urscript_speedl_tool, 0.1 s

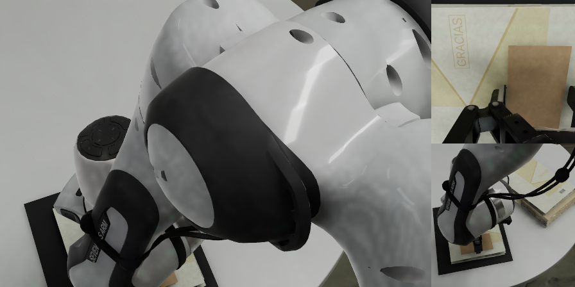R -115 997 421, 2 100 -4, 37 -5 -93, 70. Camera 1032, 0 84 55, 100 0 0

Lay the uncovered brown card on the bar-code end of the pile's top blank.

speedl(in_tool([0.024, -0.007, -0.098, -0.04, -0.09, 0.11]), a=5)
rq_move(36)
